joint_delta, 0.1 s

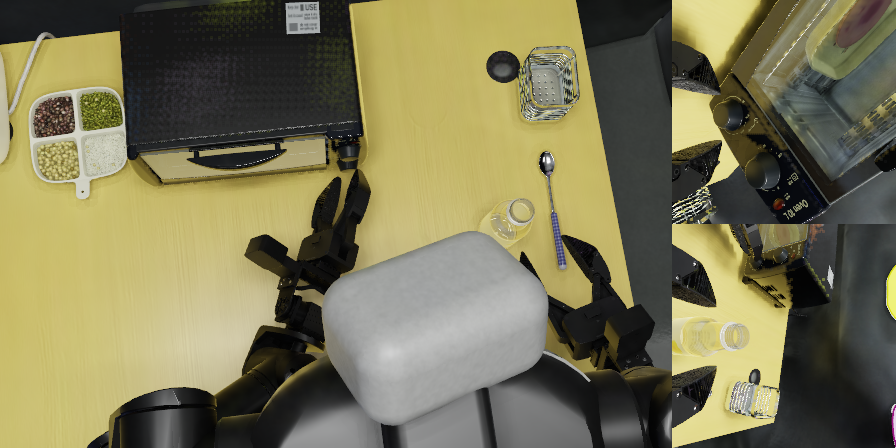R joints 80 -29 -9 -139 -16 -12 -3, 215 -242 212, 88 23 -42, 26 -97 0, 59. L joints 4 25 -60 -89 70 -37 11, 382 16 71, 90 -34 -28, -1 -65 76, 47. Camera 82 71 1339, 18 -2 -98, -12 -99 0

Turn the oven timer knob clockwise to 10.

R500500500500500500500501 L506495513507554502444501
